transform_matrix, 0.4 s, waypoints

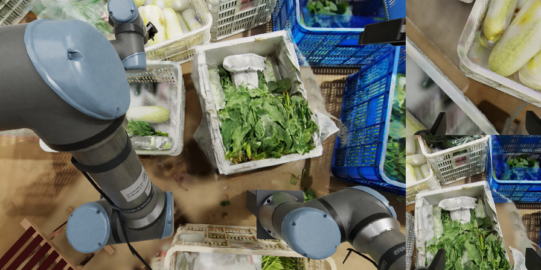R 382 -324 792, 47 2 -88, 2 -100 -1, 87. L 642 250 339, 25 11 -96, 71 -70 10, 87. Camera 150 -14 1129, 16 2 -99, 2 -100 -1
right matrix: 0.881 0.016 0.473 0.382 0.009 -1.000 0.018 -0.324 0.473 -0.011 -0.881 0.792; gripper: 0.087
left matrix: 0.663 0.707 0.247 0.642 0.707 -0.699 0.106 0.250 0.247 0.105 -0.963 0.339; gripper: 0.087

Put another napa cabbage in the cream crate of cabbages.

right matrix: 0.881 0.017 0.473 0.382 0.009 -1.000 0.018 -0.324 0.473 -0.011 -0.881 0.792
left matrix: 0.193 0.979 0.065 0.496 0.979 -0.197 0.055 0.252 0.067 0.053 -0.996 0.343; gripper: 0.088
